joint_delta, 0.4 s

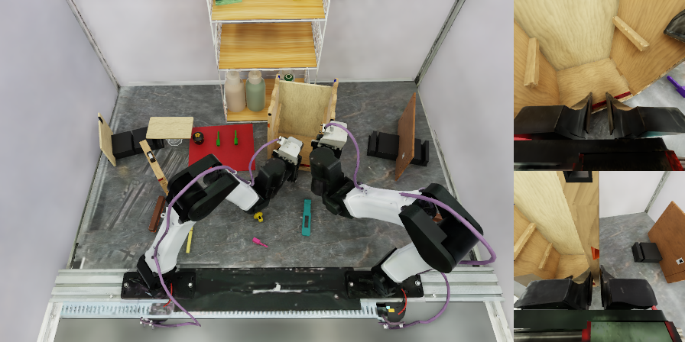R joints 38 86 34 36 49 11, 368 -162 145, 97 -18 -17, -18 -98 -1, 12. L joints -51 127 57 57 -19 -4, 386 -86 35, 84 -51 -19, -52 -85 2, 25. Camera -189 12 955, 50 2 -87, 0 -100 -3

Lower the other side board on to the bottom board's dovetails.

R502522491528501501488 L499503499483494498501
